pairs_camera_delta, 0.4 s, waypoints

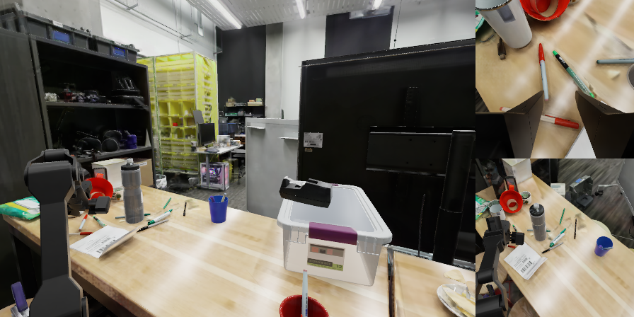R -576 211 872, -23 63 74, 96 5 26, 40. Camera 442, 0 -98 -19

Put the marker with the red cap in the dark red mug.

position x=-28 y=+16 z=-2 rotation rx=+1.7 ry=-6.8 rz=-6.6 grip=+1
